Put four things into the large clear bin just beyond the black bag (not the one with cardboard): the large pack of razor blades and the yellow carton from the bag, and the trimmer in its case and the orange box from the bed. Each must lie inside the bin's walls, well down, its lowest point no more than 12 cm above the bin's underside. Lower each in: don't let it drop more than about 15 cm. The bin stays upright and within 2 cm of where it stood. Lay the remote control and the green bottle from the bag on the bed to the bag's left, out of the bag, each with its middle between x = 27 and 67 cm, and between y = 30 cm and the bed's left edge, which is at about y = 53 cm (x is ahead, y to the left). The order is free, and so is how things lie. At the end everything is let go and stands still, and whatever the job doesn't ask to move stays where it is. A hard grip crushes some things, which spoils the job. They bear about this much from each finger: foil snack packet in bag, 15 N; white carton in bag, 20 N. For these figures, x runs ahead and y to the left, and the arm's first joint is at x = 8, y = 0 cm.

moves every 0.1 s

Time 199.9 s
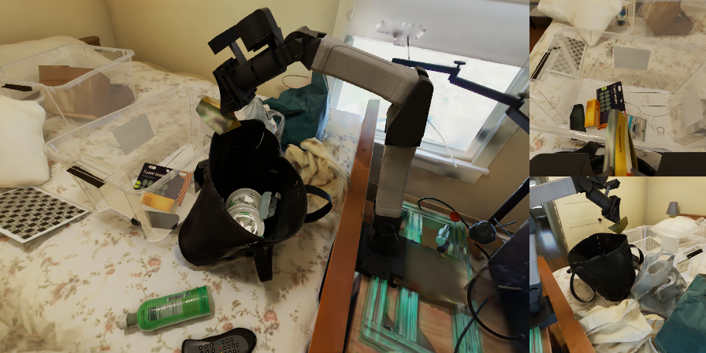C539 R474570404425557534535491593016

R452469493497495517490
R463474490497494513490
R464479490497494512490
R461479492498494513490
R455479495499494515490
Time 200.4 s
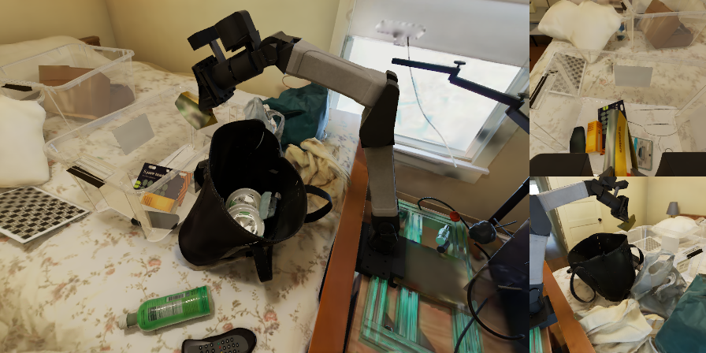C539 R459571408421551535537495593016

R465481491499494512490
R467486491499494511490
R464486493500495512490
R458487496501495513490
R468487492500495511490
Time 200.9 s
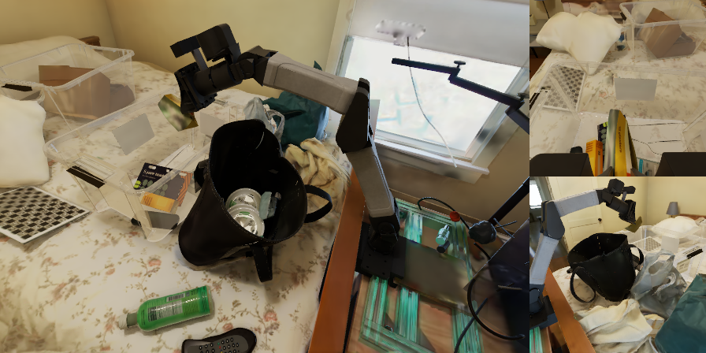C539 R446577413419547535538496592016

R468492492500495509490
R466493493501496509490
R461494495502496510490
R470491491502496509490
R473497489501496507490
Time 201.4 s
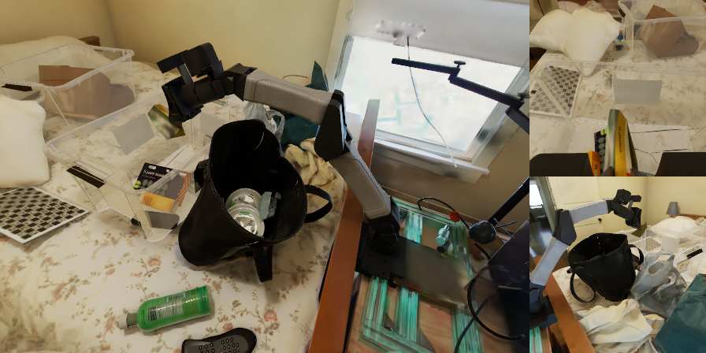C539 R436587417419546537540496592016

R473499487502497506490
R470503488502497505490
R475498486501496505490
R481505481500496502490
R486508478500495500490
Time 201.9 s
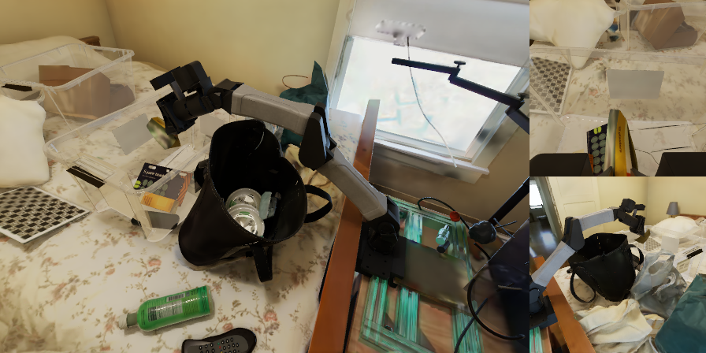C539 R431599421423549540543494590016

R486512476499495498490
R487506475499495499490
R487513476499494498490
R490512476498494498490
R491508477498494498490
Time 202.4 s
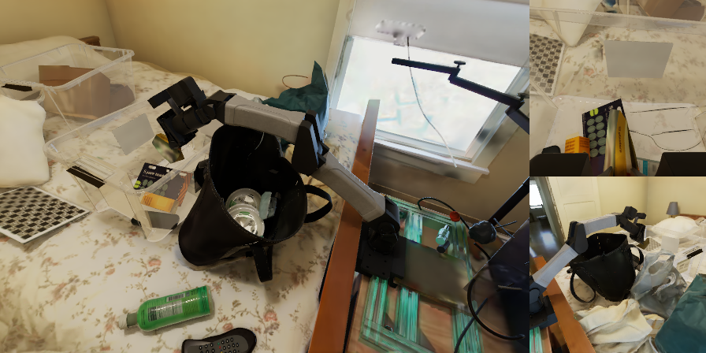C539 R433612420430559540543491590016

R491505477498494499490
R489502478499494501490
R489497478499493502490
R490496478498493502490
R490497479498493502490
